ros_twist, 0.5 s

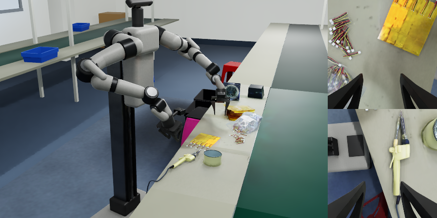R 367 -188 124, 3 41 -91, 100 -9 -1, 49. L 397 245 115, 18 -38 -91, -91 -42 -1, 53. Base. Camera 1169 -1469 818, -52 78 -34, 83 55 0

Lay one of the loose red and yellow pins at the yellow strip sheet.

right_twist: {linear: {x: 0.000, y: 0.000, z: 0.000}, angular: {x: 0.00, y: 0.00, z: 0.00}}
right_gripper: {position: 0.050}
left_twist: {linear: {x: 0.000, y: 0.000, z: 0.000}, angular: {x: 0.00, y: 0.00, z: 0.00}}
left_gripper: {position: 0.054}
cmd_vel: {linear: {x: 0.049, y: 0.009}, angular: {z: -0.024}}
